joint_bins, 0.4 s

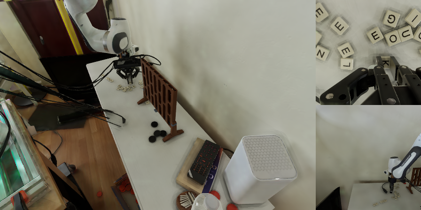R joints -4 59 12 -97 -24 153 -29, 621 102 14, 0 0 -100, -82 58 0, 18. Camera 182 -580 568, 50 52 -69, 69 -72 -3

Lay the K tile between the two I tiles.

141 110 122 114 145 128 180 0
